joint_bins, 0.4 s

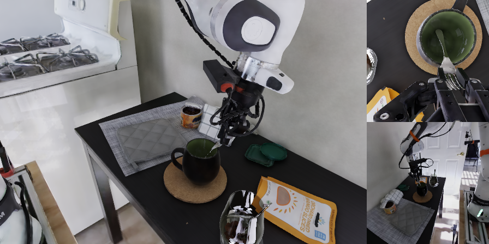R joints -14 18 -2 -117 5 120 14, 506 -125 148, -23 15 -96, 55 84 -1, 23. Camera 105 -432 511, 55 64 -54, 76 -65 1

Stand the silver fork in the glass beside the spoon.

129 98 127 130 125 108 132 1
